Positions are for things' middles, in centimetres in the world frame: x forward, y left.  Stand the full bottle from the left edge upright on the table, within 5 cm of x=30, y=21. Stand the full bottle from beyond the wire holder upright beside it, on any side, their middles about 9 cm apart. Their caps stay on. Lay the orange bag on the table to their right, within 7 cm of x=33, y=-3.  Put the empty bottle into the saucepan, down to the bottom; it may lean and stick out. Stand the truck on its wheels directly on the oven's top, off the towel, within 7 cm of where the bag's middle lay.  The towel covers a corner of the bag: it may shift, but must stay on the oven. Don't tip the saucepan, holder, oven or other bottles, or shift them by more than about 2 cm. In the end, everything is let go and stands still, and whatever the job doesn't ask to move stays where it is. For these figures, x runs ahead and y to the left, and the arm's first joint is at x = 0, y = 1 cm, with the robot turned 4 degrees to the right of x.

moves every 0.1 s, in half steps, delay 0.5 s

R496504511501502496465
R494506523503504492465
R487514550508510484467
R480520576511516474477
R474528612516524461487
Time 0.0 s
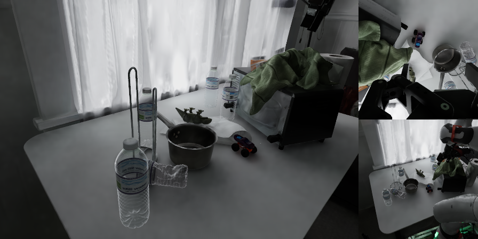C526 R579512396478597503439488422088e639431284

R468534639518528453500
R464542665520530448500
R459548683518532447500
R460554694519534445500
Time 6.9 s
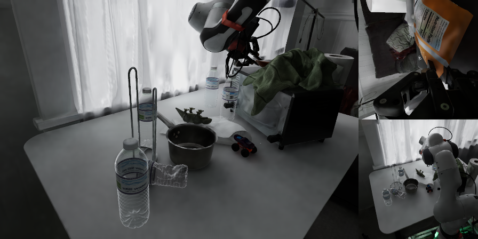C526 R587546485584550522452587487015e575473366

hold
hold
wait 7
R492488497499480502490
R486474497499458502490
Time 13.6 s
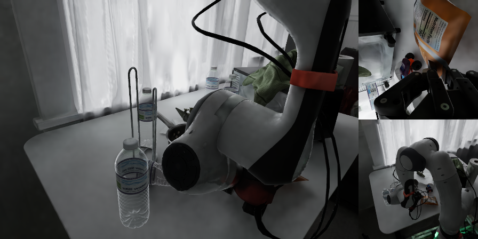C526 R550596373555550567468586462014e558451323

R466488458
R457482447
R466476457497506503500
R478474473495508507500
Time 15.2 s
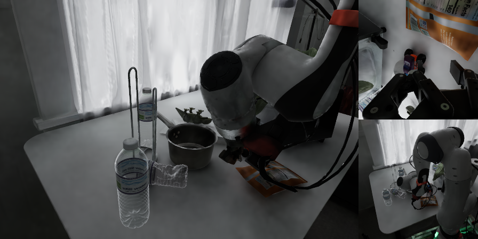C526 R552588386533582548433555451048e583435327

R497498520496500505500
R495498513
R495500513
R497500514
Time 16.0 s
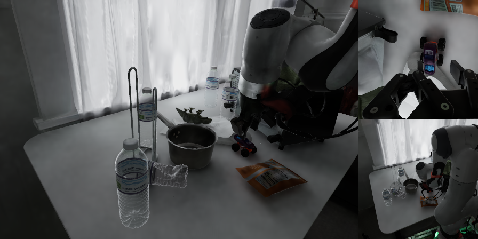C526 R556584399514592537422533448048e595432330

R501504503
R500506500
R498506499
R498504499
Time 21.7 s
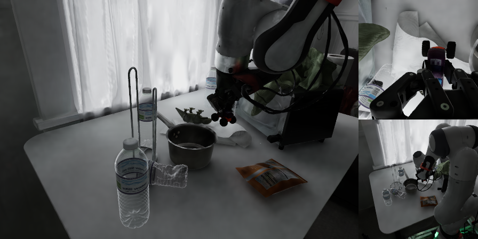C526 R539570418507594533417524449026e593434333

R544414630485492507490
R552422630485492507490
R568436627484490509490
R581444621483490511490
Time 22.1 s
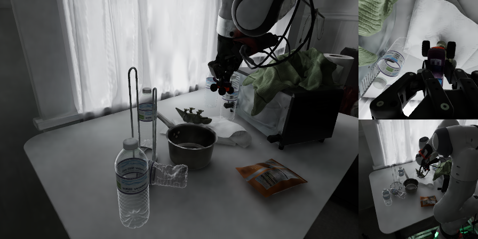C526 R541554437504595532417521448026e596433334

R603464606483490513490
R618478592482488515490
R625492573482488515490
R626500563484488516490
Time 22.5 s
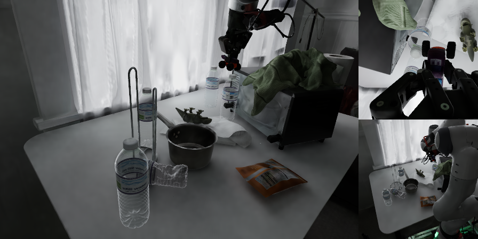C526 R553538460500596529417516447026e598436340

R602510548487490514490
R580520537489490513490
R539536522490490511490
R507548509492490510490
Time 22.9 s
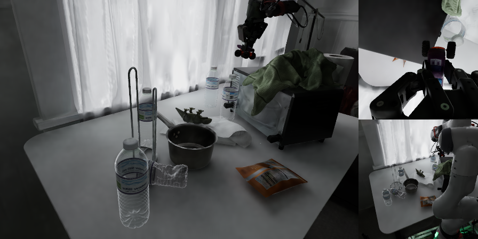C526 R570533475496597524417510445026e601439347

R485548501493490508490
R477542498495492509490
R477532500499492510490
R478526503499494508490
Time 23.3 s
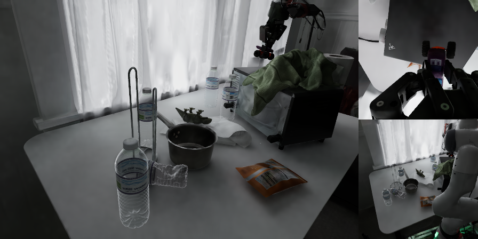C526 R592536483492598520417505444026e606443354

R480514502499494508490
R482506498499494508490
R480506495499494508490
R480506495499494508490
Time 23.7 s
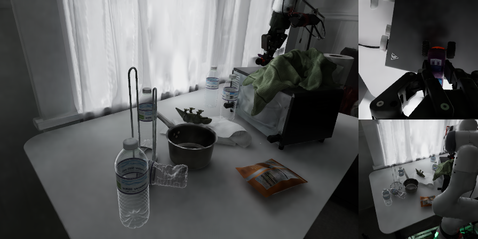C526 R593544483492598517418503443026e607446357

R480506495499494508490
R480506495497494508490
R485506495497494508490
R489506494498496506490
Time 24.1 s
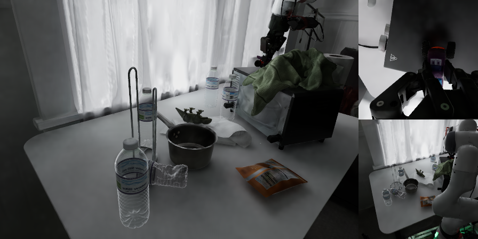C526 R593545484492598518418503443026e607447358

R494506494
R498506495
R498508495
R498508495
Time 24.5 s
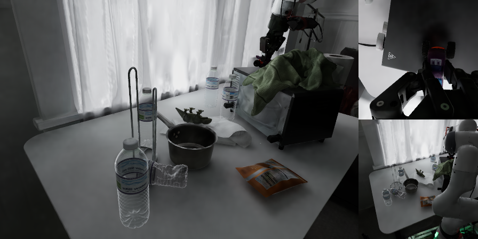C526 R591544484489598518419502441026e607447358

R498506495
R498506495
R498506495497500501535
R500506494497500501535
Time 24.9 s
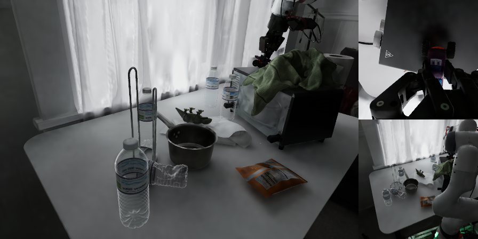C526 R590544484488598518419501441026e607447358

R500506494497500501535
R501502496498500499526
R503474497500500500517
R504452499500500500508
R503418497
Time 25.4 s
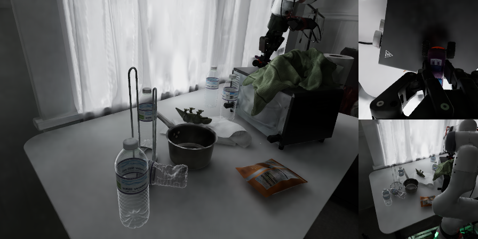C526 R590545484487598518419500441034e607447358

R502392494
R489394483
R477406475499502497500
R449444457496504494500
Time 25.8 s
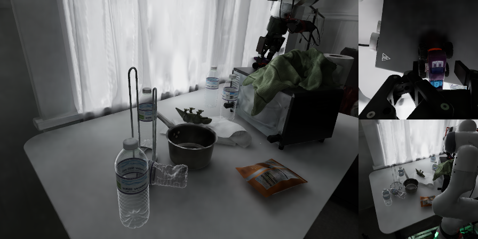C526 R590546484487598517420500441061e607447358

R423472441494508494500
R394496421493510491500
R377508402493510489500
R369510391493512489500
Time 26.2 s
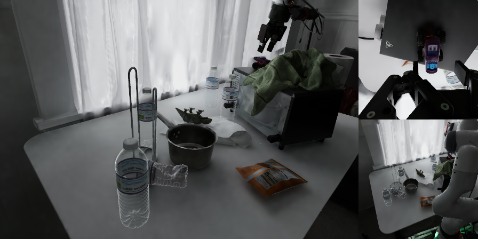C526 R588533484485597517420499439061e606445356

R367508388494512487500
R369508389496512488500
R372508392498514489500
R374512394498514489500
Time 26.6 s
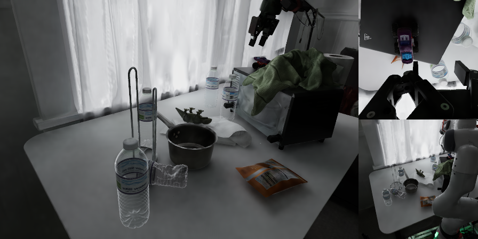C526 R572531476486598513420497440061e603442351

R375514397500514489500
R376516401500512489500
R375518403500512489500
R374520407500512489500
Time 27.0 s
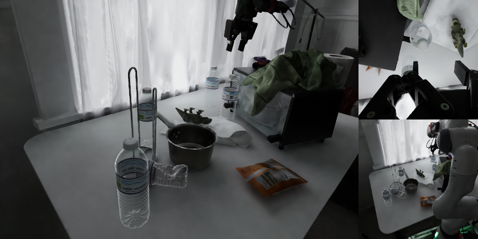C526 R548535460489599508418496443061e597440346

R370524410500512489500
R369528414500512489500
R368530418498512489500
R369528427500512489500
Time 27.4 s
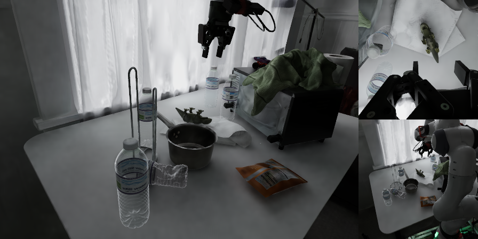C526 R528538446492600505416496446061e592439343

R373526434500512489500
R392522452500512489500
R409518464501510490500
R439510485503508491500
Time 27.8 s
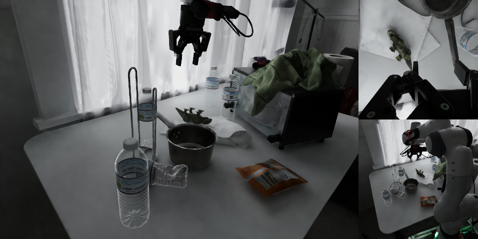C526 R503543427494600502414496448061e584441341

R461504497503508491500
R479498505505508491500
R488496509505508493500
R494494511505506493500
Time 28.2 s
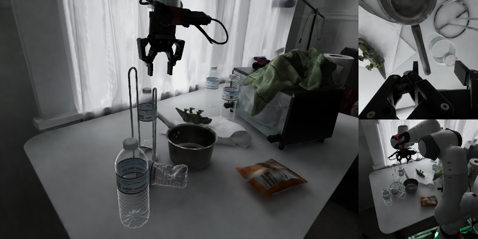C526 R485547414496600499413496451061e576446341

R499492510505506493500
R499492508505504493500
R499492508505504493500
R501494509506504494500
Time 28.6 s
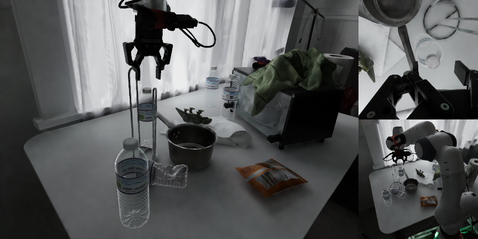C526 R479549412497600498412496452061e572449342

R499494508506504494500
R501498504504504495500
hold
R503500503
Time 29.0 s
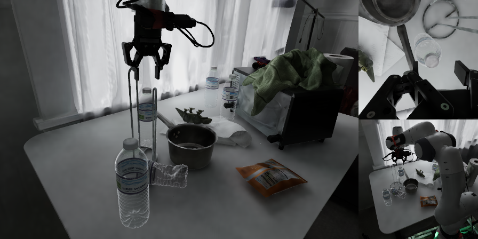C526 R479549412498600498412497452061e571449342

R502500505
hold
hold
hold
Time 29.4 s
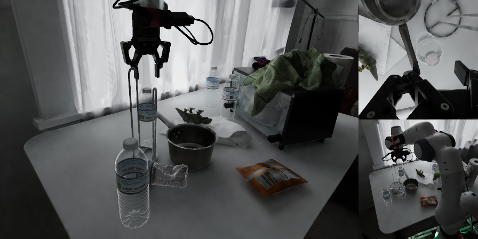C526 R479548413500600500411500454061e571450342

hold
hold
hold
hold
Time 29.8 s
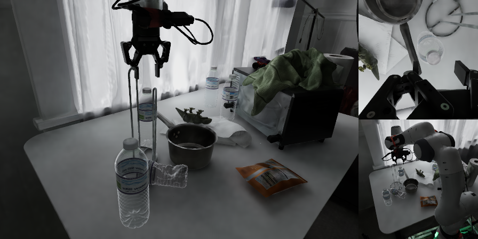C526 R479548414500600500411500454061e570450342

hold
R501518498
R499534497
R499556497
R498572499
R496568501
R497558501
R497534501
R500516500
R500504500
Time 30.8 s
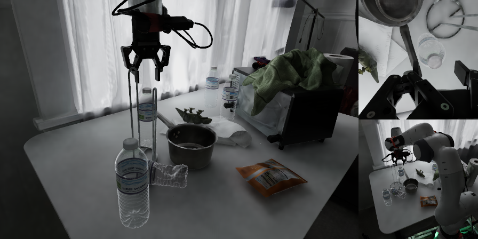C526 R479552413502600499411501454061e569451343

hold
hold
R501500498502500505460
R503500497503500503460
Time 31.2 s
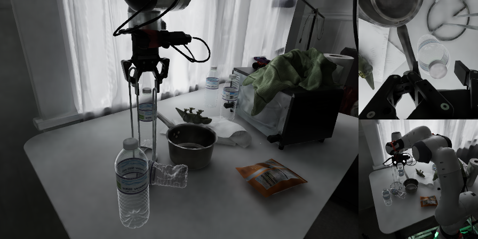C526 R479561413502600499411501454061e567455344

R506500496501500503460
R506496494500500500460
R506494496500500500462
R504496495500500500471
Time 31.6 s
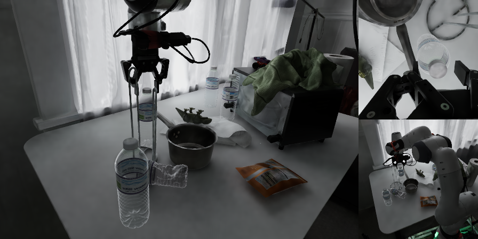C526 R478561414501600500411501454058e567455344

R501498496500500500473
R499498497500500500473
R498498499500500500473
hold
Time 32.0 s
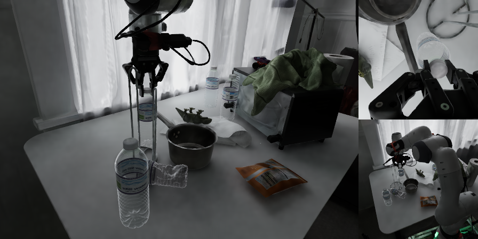C526 R478561414500600500411500454029e567454344

hold
hold
hold
hold
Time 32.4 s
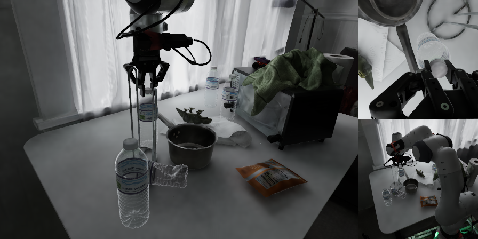C526 R479561413500600500411500454028e568453343

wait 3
R498482499
R496464499
R492428499
R492394499
R494360500
R496342499
R524352487
R550372477
R592400460
R628418443
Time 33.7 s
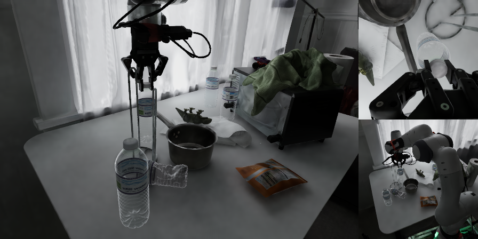C526 R478552412500600501411501454028e569450341

R654436418
R666444401
R659462378496496505490
R648480361498496506490
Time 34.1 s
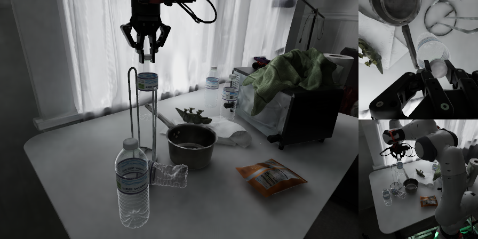C526 R481534411500600502411501454028e575444337

R622506352499496508490
R601526351501496509490
R577540359500498511490
R559544372503500510490
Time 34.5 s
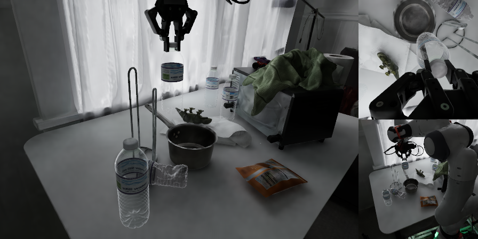C526 R503524399504600500410503456028e591432324

R547548385503500510490
R539550395503502510490
R530552400503502510490
R527554404503502510490
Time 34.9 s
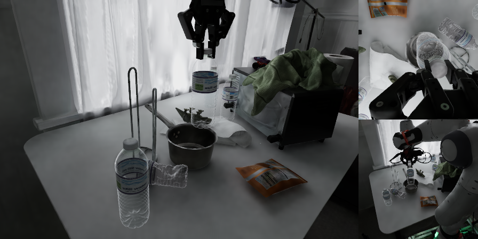C526 R520528378504600499411503454028e608426310

R523554409503502510490
R520552412503504510490
R512548434503504510490
R503544456503504510490
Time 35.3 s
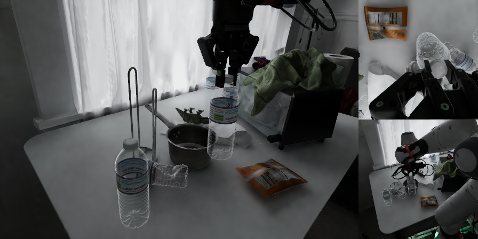C526 R528539360504600499412503453028e617425301

R493532483503502510490
R486524497501502509490
R479516505501502509490
R474514508502502507490
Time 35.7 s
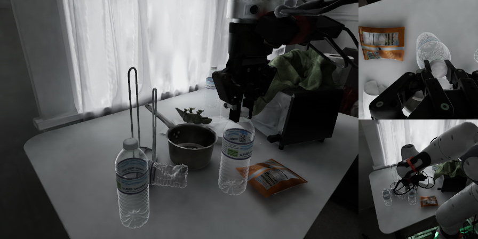C526 R533550348504600499412503453028e621425297

R472514507500502506490
R472514507500502506490
R472506507501504504490
R473498510
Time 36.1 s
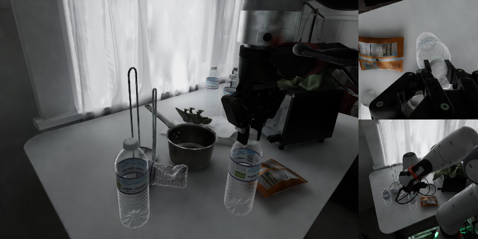C526 R537558343503600500412502453028e621425297

R476498509
R476498509
R476498509
R476498509
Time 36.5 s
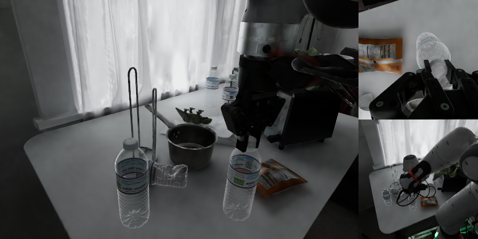C526 R536561343502600500412502453028e619425298

R478498509
R482498509
R487498506
R492498504
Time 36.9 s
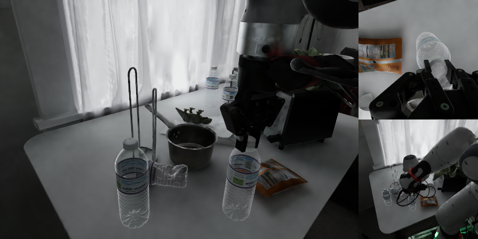C526 R536561343502600500412501453028e619425298

hold
hold
hold
R503498499
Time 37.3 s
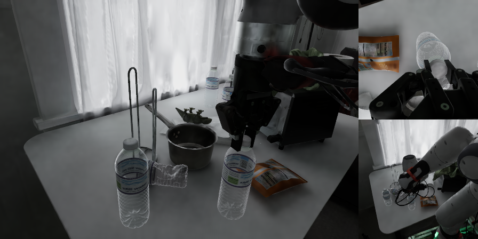C526 R533561344500600500411500455028e617425299

R503498499
R503498499
R503498499
R503498499
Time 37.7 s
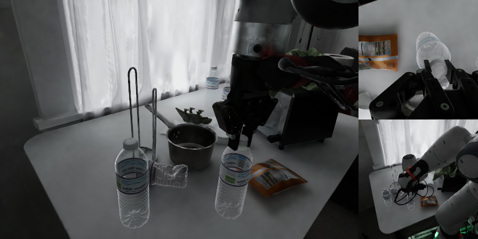C526 R533561344500600500411500455028e616425299

R503498499
R503498499
R503498499
R503498499
R503498499
R503498499
R503498499
R503498499500498500533
R503496499500498500533
R503496499500498500533
R504498499500500500524
R505484498498500499515
R505468498498500499506
R496440499
R488416498
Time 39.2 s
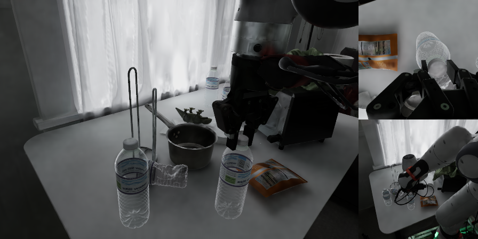C526 R533561344500600500411500454041e617425299

R460418494502496501500
R436430488502490501500
R397456481500484500500
R364480476498480499500
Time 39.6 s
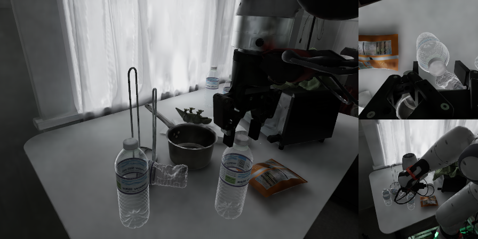C526 R533558344500600500411500454060e619425298

R337504477497478497500
R319524479496476494500
R319538485496478492500
R326548494496480492500
